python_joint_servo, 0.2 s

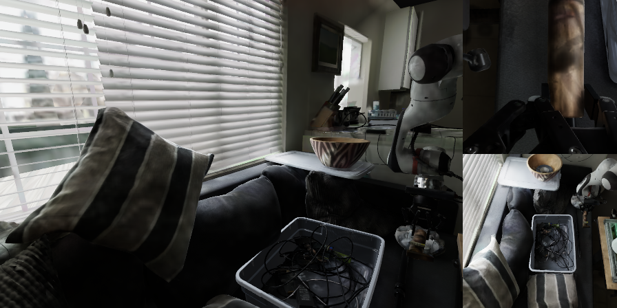R joints -41 46 -20 -121 41 136 -2, 213 -369 -116, 0 41 -91, 100 -4 -2, 39. Camera 211 690 392, 66 -72 -21, -74 -67 -3
arm.servo_j([-0.707, 0.806, -0.357, -2.118, 0.711, 2.371, -0.035])
arm.gripper.move(0.039)

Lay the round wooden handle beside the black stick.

arm.servo_j([-0.722, 0.954, -0.337, -1.995, 0.709, 2.411, -0.063])
arm.gripper.move(0.000)
